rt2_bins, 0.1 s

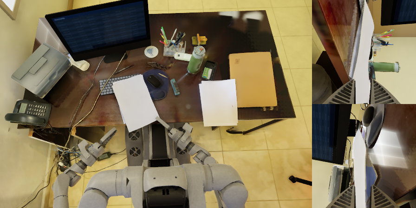R 328 -6 40, 71 68 -17, -1 -23 -97, 24. L 272 268 48, 74 -66 -14, 10 -10 99, 25. Camera 31 22 1200, 33 -1 -95, -6 -100 0

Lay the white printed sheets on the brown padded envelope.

0 131 131 127 128 128 128 200 128 128 128 128 128 128 201
